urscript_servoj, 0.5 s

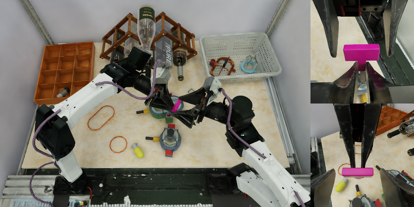R joints 23 45 30 18 -45 12, 215 -88 279, 39 92 5, 91 -38 -18, 71. L joints -39 102 92 -41 70 38, 219 -66 257, -42 -87 -26, -90 38 19, 12. Camera -153 -37 957, 48 4 -87, 0 -100 -4
servoj([0.3985, 0.7853, 0.5310, 0.3158, -0.7828, 0.2071]) # right
rq_move(51) # right
servoj([-0.6802, 1.7748, 1.6031, -0.7146, 1.2216, 0.6606]) # left
rq_move(221) # left

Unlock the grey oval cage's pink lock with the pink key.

servoj([0.3988, 0.7838, 0.5310, 0.3158, -0.7819, 0.2069]) # right
rq_move(171) # right
rq_move(255) # left
